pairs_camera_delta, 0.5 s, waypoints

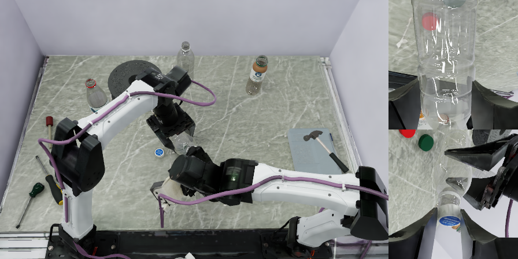R -4 69 831, -40 -17 90, -51 -78 -37, 29. L -38 37 925, 15 51 85, 81 -56 19, 53. Camera 948, 2 -52 -86

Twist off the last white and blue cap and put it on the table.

R: position x=+13 y=-6 z=-17 rotation rx=+10.0 ry=+5.7 rz=-17.1 grip=-15 | L: position x=+0 y=+3 z=-3 rotation rx=-0.8 ry=-0.2 rz=-0.1 grip=-13
